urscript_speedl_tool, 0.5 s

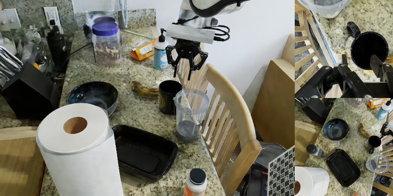R 118 482 709, -11 98 -19, -95 -4 31, 45. Camera 628, 0 63 77, 100 0 0

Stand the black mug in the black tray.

speedl(in_tool([-0.006, 0.002, 0.012, 0.00, 0.06, 0.00]), a=5)
rq_move(125)
